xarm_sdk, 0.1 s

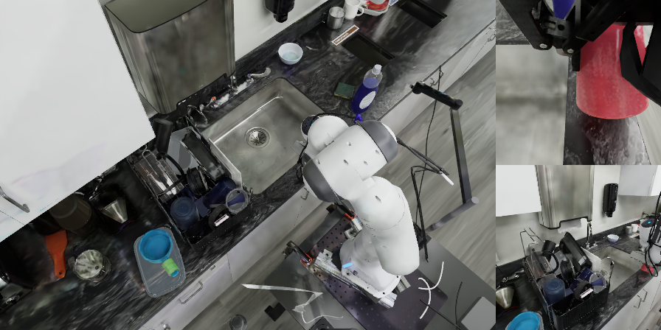R 378 -241 78, -1 -45 -89, -100 5 -1, 64. Camera 46 510 1354, 34 -32 -89, -68 -73 0
arm.set_servo_cartesian([378.0, -240.6, 77.6, -179.4, -26.9, -92.9])
arm.set_gripper_position(618)

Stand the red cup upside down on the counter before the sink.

arm.set_servo_cartesian([374.8, -252.3, 75.8, -180.2, -42.0, -91.5])
arm.set_gripper_position(230)
